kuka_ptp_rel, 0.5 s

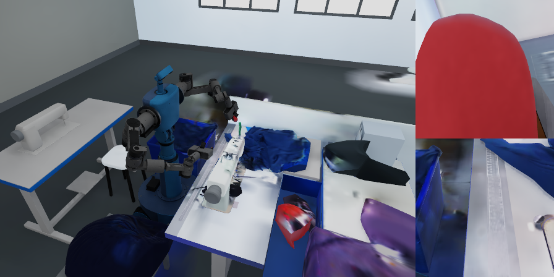R joints -21 34 -91 158 49 -97, 369 -124 184, 1 95 -32, 100 -1 0, 68. L joints 0 49 -101 -69 107 -37, 410 423 113, 16 42 -89, -30 -84 -45, 22. Camera 870 -1473 1241, -28 78 -56, 94 34 0

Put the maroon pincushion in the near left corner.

R: PTP_REL {A1 1.79, A2 -4.92, A3 -10.27, A4 -18.00, A5 -13.75, A6 24.66}
R: GRIP(62.1)
L: PTP_REL {A1 7.14, A2 2.22, A3 -0.16, A4 9.58, A5 1.12, A6 -2.28}
L: GRIP(10.8)
